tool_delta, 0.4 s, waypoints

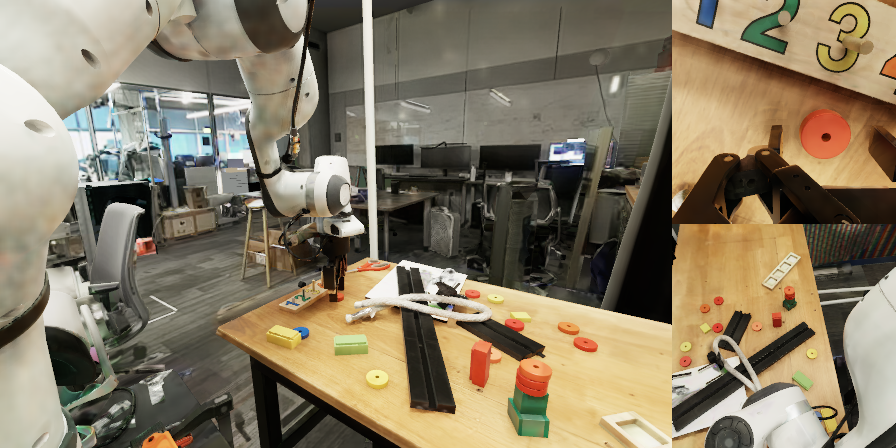R -8 361 790, 0 100 0, 25 0 97, 61. Camera 375, -1 22 98, 100 3 0

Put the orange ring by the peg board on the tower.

R500498499500500500496
